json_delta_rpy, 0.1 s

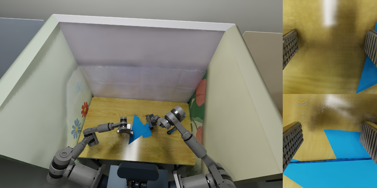R 479 -43 21, 28 13 -95, -88 -37 -31, 63. L 359 151 11, 0 4 -100, -2 -100 -4, 70. Camera -82 -10 1306, 56 4 -83, 8 -100 1

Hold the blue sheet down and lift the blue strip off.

{"right": {"grip": 0.77}, "left": {"position": {"x": 0.0, "y": -2.5, "z": 0.8}, "rotation": {"roll": -0.4, "pitch": -0.1, "yaw": -0.2}}}
